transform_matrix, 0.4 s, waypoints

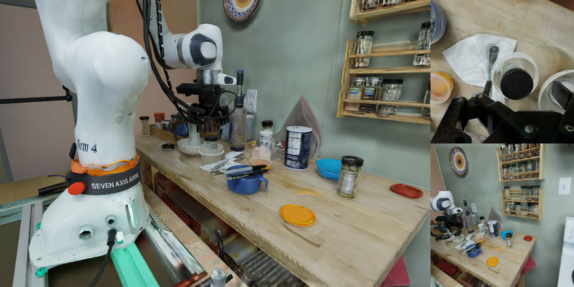R 362 155 117, 1 1 -100, -33 94 1, 87. Camera -90 -485 308, 57 77 -28, 80 -60 0
matrix: -0.944 -0.331 0.005 0.362 -0.331 0.944 0.014 0.155 -0.009 0.012 -1.000 0.117; gripper: 0.087

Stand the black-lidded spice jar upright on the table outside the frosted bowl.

matrix: -0.943 -0.334 0.003 0.365 -0.334 0.943 0.005 0.152 -0.004 0.003 -1.000 0.090
